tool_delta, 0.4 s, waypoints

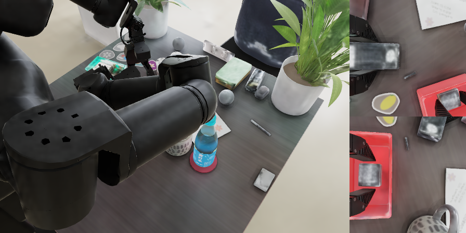R -176 765 539, 14 99 9, 53 0 -85, 56. L -129 772 738, 7 97 -24, -96 0 -28, 53. Camera 790, 0 79 61, 100 0 0

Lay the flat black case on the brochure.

R508500451500500500501 L500500501500500499459
